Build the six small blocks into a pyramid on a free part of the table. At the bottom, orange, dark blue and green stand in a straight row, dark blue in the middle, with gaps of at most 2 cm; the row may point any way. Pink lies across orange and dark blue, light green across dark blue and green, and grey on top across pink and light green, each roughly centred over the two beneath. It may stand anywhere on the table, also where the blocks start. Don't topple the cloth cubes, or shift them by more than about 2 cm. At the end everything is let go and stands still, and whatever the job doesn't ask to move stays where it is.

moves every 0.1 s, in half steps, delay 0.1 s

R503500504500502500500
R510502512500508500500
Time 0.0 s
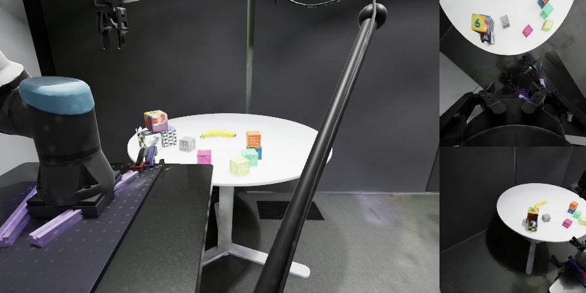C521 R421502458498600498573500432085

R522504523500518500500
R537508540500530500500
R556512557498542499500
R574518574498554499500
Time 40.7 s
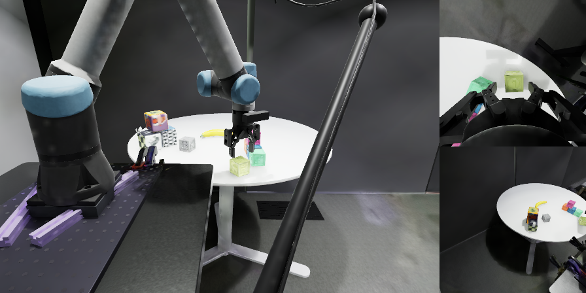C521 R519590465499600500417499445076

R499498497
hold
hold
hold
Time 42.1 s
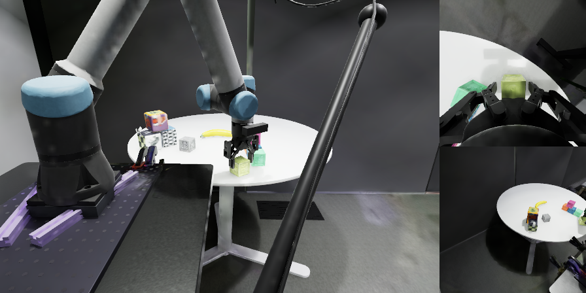C521 R519601464500600500418500443076

R498506499
hold
hold
hold
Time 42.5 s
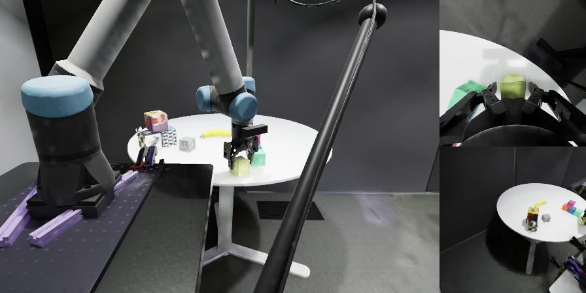C521 R519601464500600500418500443076

hold
hold
R500498500500500500460
R500498500500500500460
R500498500500500500460
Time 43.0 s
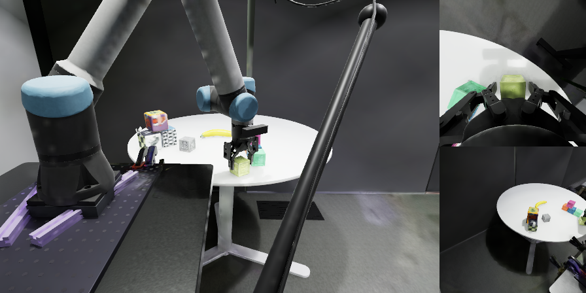C521 R519601464500600500417500443076

hold
R502498501501500498460
R502498501501500498460
R502498501501500498460
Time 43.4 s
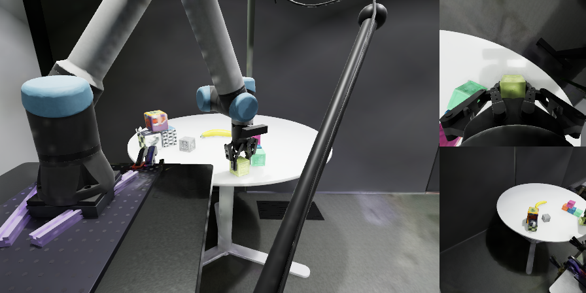C521 R519601464500600500417500443050

R500498500500500500460
hold
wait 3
R500490500
R500478500
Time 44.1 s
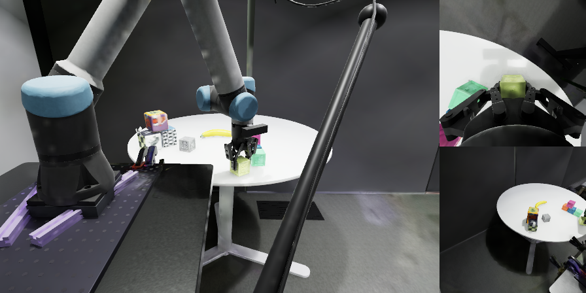C521 R519601464500600500417500443050

R500466500
R500458500
R500454500
R500458500
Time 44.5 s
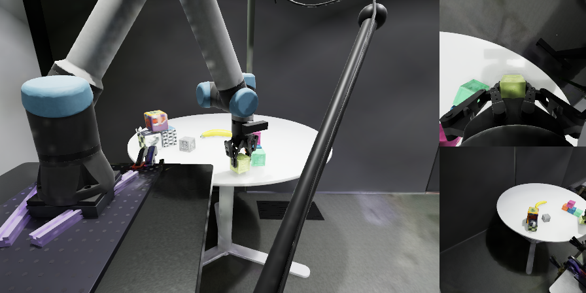C521 R519597464500600500417500443050

R500456500
R500456500
R500454500
R500452500
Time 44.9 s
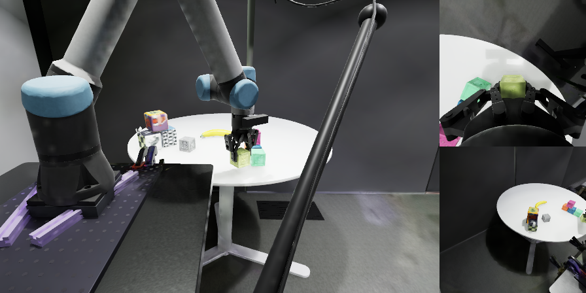C521 R519592464500600500417499443050

R500450500
R502456501
R502468501
R502480501
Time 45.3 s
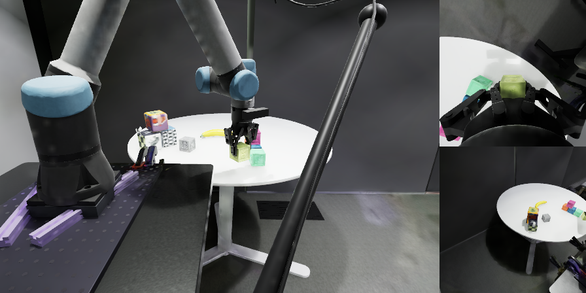C521 R518586464499600500417499443050

R502488501
R502494501
R502496501
hold
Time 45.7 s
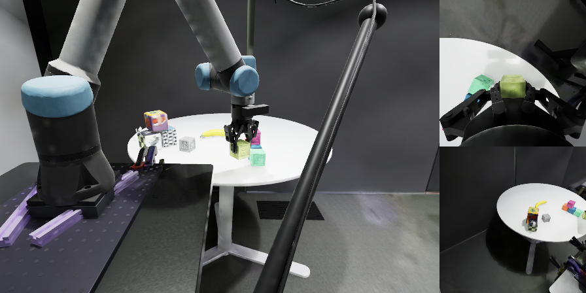C521 R518585464500600500417499444050

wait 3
R505502507500502500490
R516502520500512500490
R534502543500526500490
R551502566500540500490
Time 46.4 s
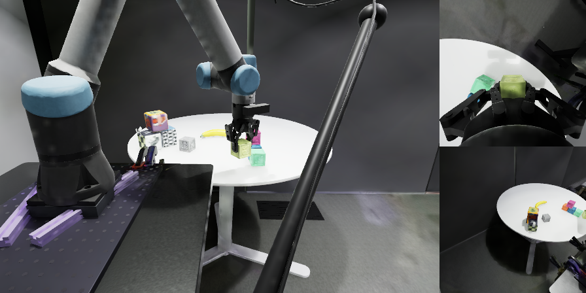C521 R520584465500600500416500446050

R566502589500554500490
R573502605500562500490
R573502614500566500490
R570502612499566502490
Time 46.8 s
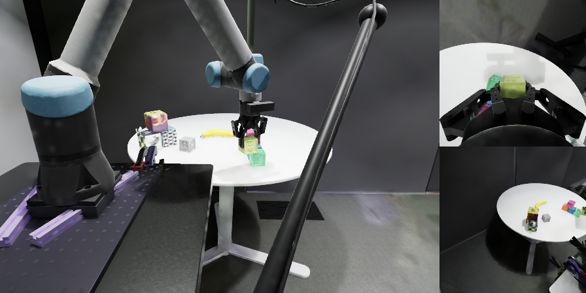C521 R529584476501600500406501466050

R557504601499558502490
R542504579499546502490
R524506553499530502490
R513506532499518502490
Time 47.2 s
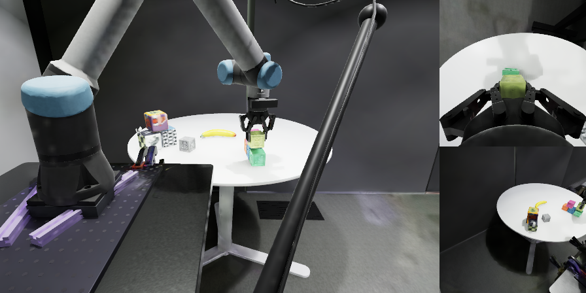C521 R536583487501600500401501489050

R503508515499508502490
R498508508
R496508503
R496508503
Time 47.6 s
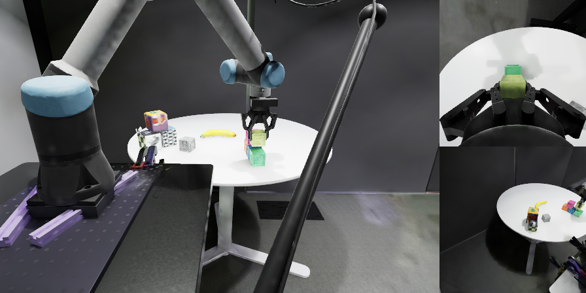C521 R537583489500600500400500492050

R495506502
R497506501
R497504501
hold
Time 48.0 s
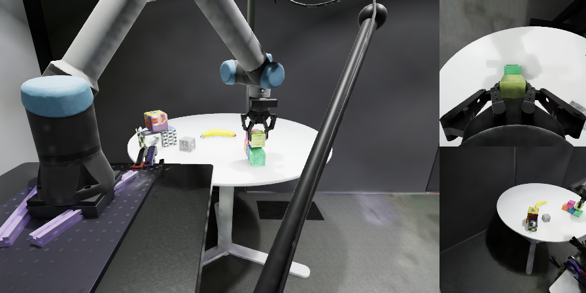C521 R536584489500600500400500492050

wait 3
R500504504
R500516513
R500524518
R500522516
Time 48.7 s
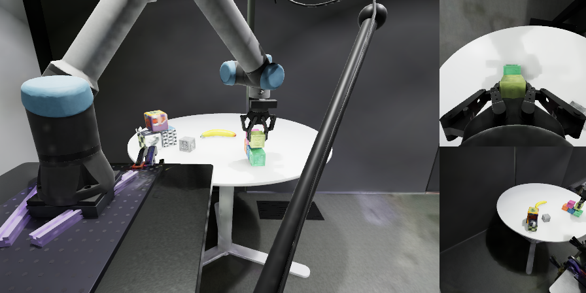C521 R536585490500600500400500492050

R501516512
R501508507
R501504503
hold
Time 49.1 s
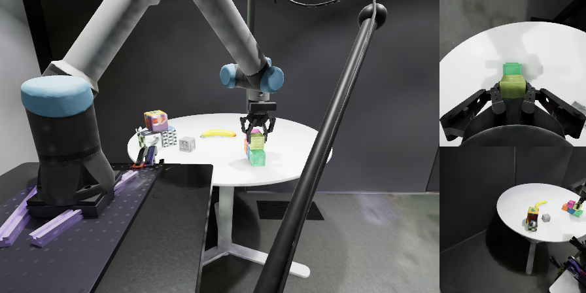C521 R536587491500600500400500492050

hold
hold
hold
R500498500500500500526
R500498500500500500526
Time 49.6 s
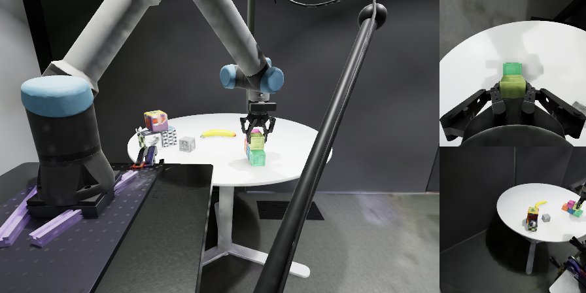C521 R536588492500600500400500492050

R500498500500500500526
R500498500500500500526
R500486500500500500525
R500474500500500500511
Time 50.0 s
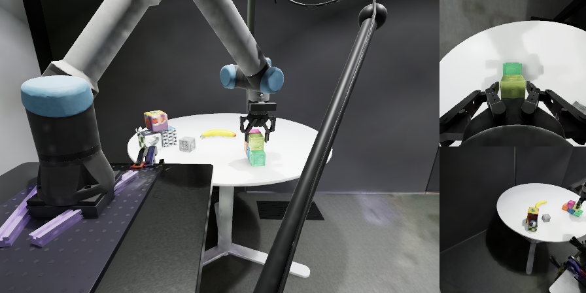C521 R536588492500600500400500492076

R500462500
R502452501
R502448501
R502446501
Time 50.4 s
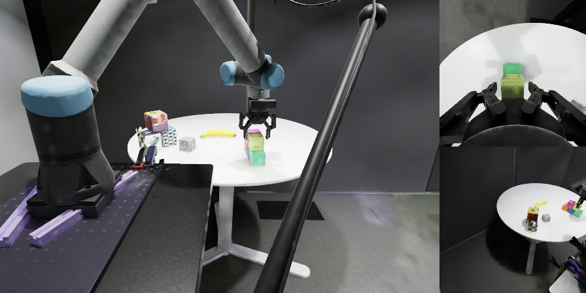C521 R536584491499600500400499492076

R502454501
R502466501
R502478501
R502486501
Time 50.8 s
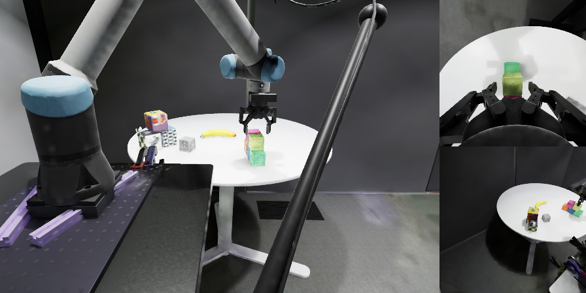C521 R536579491499600500400499492076

R502490501
R502494501
R502496501
hold
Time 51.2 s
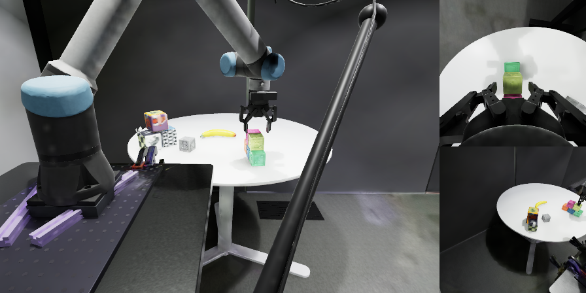C521 R536578492500600500400500492076

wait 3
R482502513500492500500
R433502548500470500500
R361504596500440500500
R279506638500406500500
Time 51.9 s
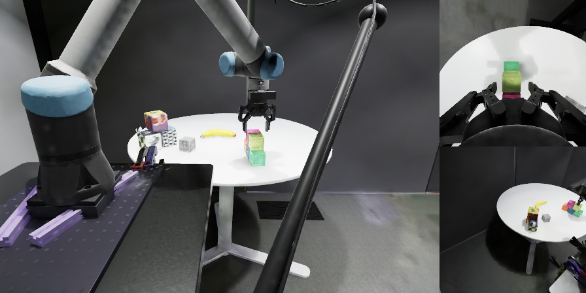C521 R532578495500600500401500486076

R303504619500416500500
R250506629500396500500
R309504591500422500500
R264504594500406500500
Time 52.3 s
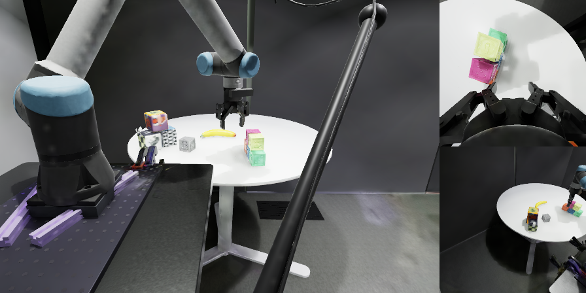C521 R506578511500600500414500449076

R238506587500398500500
R285504567500416500500
R286504556500416500500
R328504538500434500500
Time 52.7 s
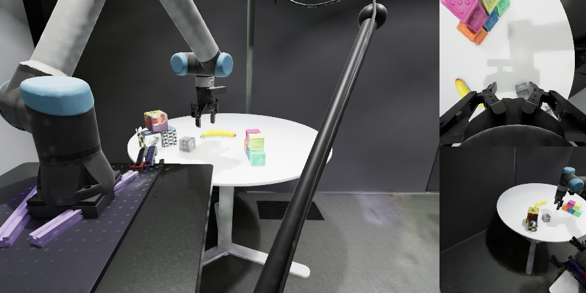C521 R479578521500600500438500421076

R379504524500452500500
R421504512500470500500
R456502506500484500500
R477502501500492500500
